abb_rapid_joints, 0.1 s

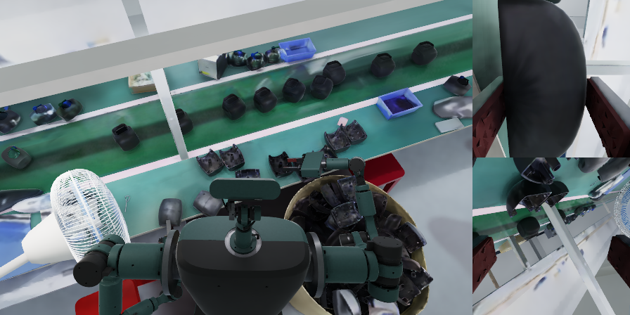R joints 148 -79 76 83 77 -80 -26, 448 -206 189, 16 91 -39, -80 35 49, 70. L joints -60 -86 129 -90 143 73 137, 211 315 48, 98 22 0, 0 1 100, 44. Camera -103 18 1305, 46 0 -89, 2 -100 0
T_ROB_R: MoveAbsJ [147.6,-79.3,76.2,83.2,77.3,-80.1,-25.6], vmax, fine, tool0;
T_ROB_R: g_MoveTo 69.7;
T_ROB_L: MoveAbsJ [-60.4,-86.1,128.6,-89.5,142.8,73.2,136.6], vmax, fine, tool0;
T_ROB_L: g_MoveTo 43.8;

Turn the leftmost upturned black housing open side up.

T_ROB_R: g_MoveTo 69.6;
T_ROB_L: MoveAbsJ [-60.3,-86.5,129.3,-92.1,142.4,71.2,138.8], vmax, fine, tool0;
T_ROB_L: g_MoveTo 0.0;
